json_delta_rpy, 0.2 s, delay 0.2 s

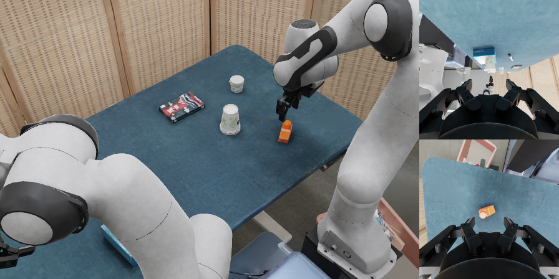R 384 -389 125, 1 -1 -100, -25 97 -1, 73. L 379 470 207, -3 -91 -42, 100 -3 0, 85. Camera -332 454 1088, 57 -41 -71, -59 -80 -1

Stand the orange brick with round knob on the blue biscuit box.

{"right": {"position": {"x": 3.0, "y": -2.8, "z": -9.4}, "rotation": {"roll": 0.3, "pitch": -0.2, "yaw": 0.3}, "grip": 0.68}}
